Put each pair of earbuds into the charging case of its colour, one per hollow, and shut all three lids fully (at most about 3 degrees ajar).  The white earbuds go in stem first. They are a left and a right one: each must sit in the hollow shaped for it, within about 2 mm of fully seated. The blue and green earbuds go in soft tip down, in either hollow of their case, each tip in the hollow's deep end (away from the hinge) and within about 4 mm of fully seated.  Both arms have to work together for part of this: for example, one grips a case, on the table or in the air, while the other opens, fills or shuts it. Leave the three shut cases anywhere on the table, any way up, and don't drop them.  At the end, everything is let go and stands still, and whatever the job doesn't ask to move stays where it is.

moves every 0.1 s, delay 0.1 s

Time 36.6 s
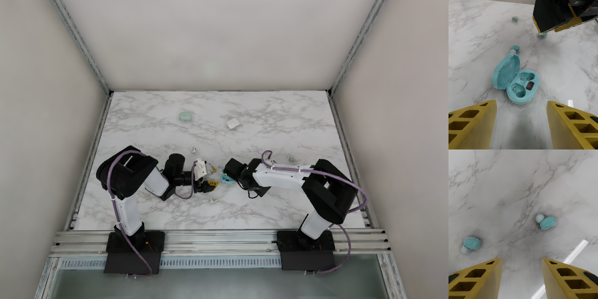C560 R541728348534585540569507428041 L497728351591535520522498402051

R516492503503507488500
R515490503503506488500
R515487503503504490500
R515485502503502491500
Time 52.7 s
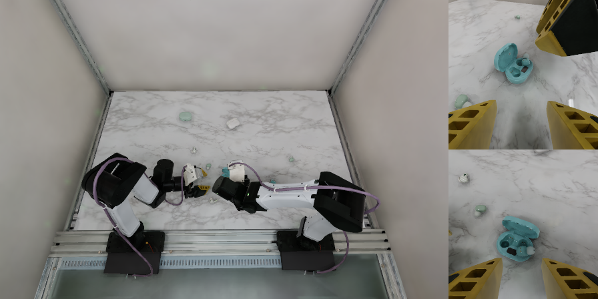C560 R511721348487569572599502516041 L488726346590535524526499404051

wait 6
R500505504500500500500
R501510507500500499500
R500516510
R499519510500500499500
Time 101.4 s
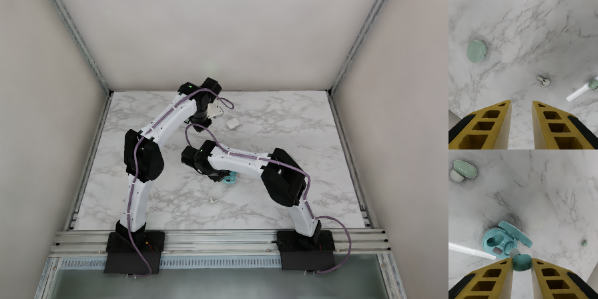C560 R506719356533587536569452553019 L476702397489595528554530421021

R493511492489494498500
R492509494491496500500
R492506494492497501500
R492506495494499502500
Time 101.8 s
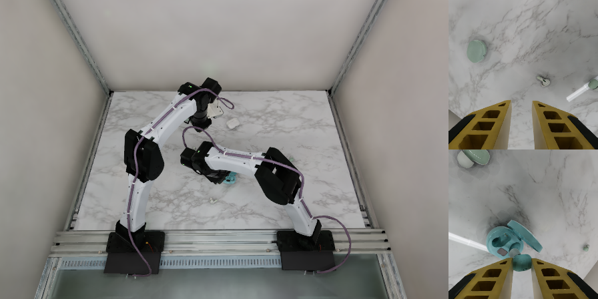C560 R506723355535588532563453561019 L476702397489595528554530421021

R492507495495500503500
R492507496495501503500
R492507496496501503500
R492508496496501503500
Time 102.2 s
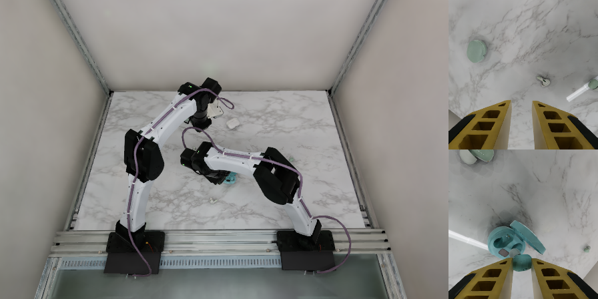C560 R506724355536588531562453563019 L476702397489595528554530421021

R492506496496501504500
R491505496496501504500
R492505496496501504500
R492505496496501504500
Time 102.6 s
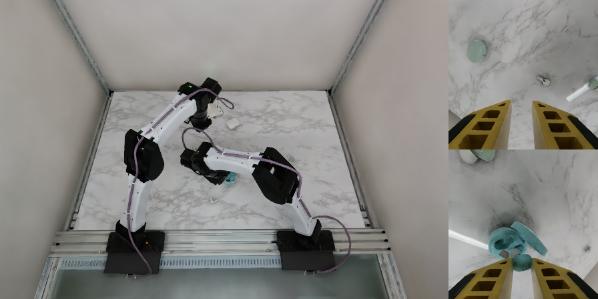C560 R506725355536588530562453563020 L476702397489595528554530421021

R492505496497501504500
R492505496497501504500
R493504497497501503500
R495502498498501502500
R496500499
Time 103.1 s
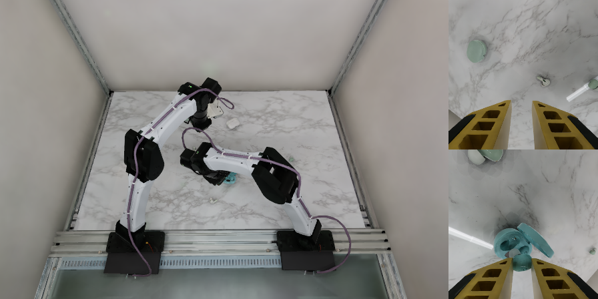C560 R505726354534590528563456564020 L476702397489595528554530421021

R497497501
R498497501
R499497501
R500498501
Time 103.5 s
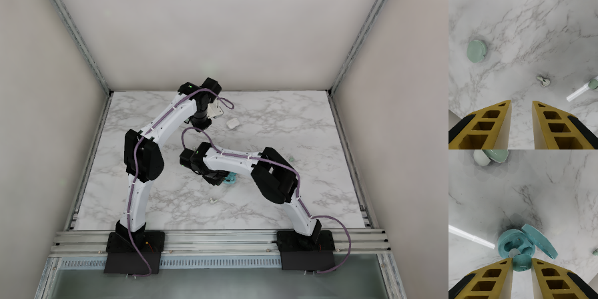C560 R504727354533590527564457564020 L476702397489595528554530421021

R499498501
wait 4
R502500499499497500500
R502501499498493500500
R502501499497490500500
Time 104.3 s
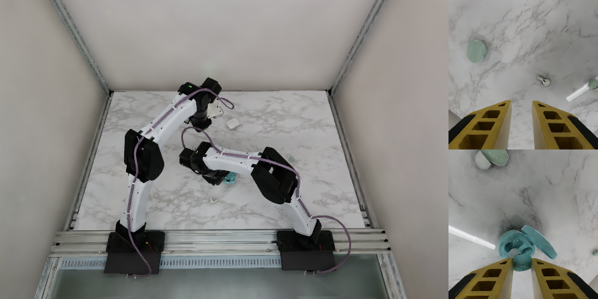C560 R504726354533590527564457564020 L476703397489595528554530421021

R503502498496488499500
R504500497496489500500
R503498496497490501500
R502498497498492502500
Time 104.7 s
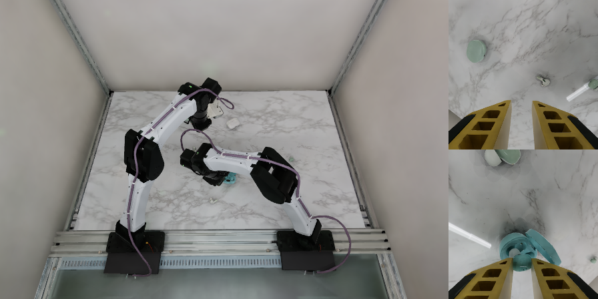C560 R504729354532591527558459570020 L476703397489595528554530421021

R501497498499494502500
R500497499499496503500
R501498498499497503500
R502500498499497502500
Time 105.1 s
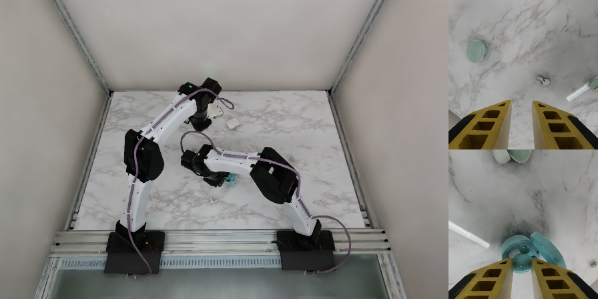C560 R504730354531591527555460573020 L476703397489595528554530421021

R502500498500498502500
R502499498
R502499498
R503499498
